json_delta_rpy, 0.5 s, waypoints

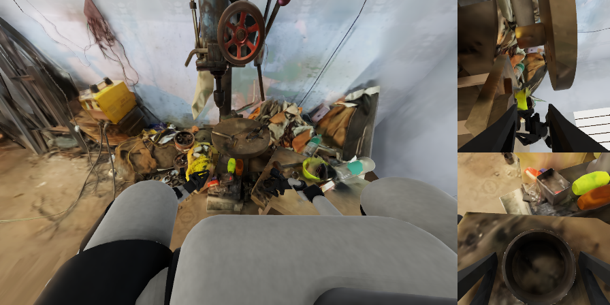R 453 -166 81, 33 66 -67, 89 -45 0, 79. L 458 180 188, 73 -68 0, -11 -12 99, 30. Base. Camera 64 61 756, 69 1 -72, 1 -100 0

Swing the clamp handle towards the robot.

{"right": {"position": {"x": -6.0, "y": -22.8, "z": 56.0}, "rotation": {"roll": -0.5, "pitch": -1.3, "yaw": 0.2}, "grip": 0.89}, "left": {"position": {"x": 0.0, "y": -0.4, "z": -0.4}, "rotation": {"roll": 0.8, "pitch": 0.5, "yaw": 0.0}}}
